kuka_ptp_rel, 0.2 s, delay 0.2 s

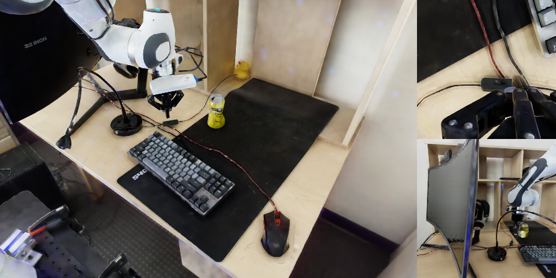R joints -1 34 11 -106 -7 139 -45, 627 104 78, -2 2 -100, -84 54 3, 0. Camera 86 -467 633, 61 44 -66, 58 -82 -1

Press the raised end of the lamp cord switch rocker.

PTP_REL {A1 0.28, A2 1.14, A3 -0.07, A4 1.03, A5 -0.08, A6 0.09, A7 -0.02}
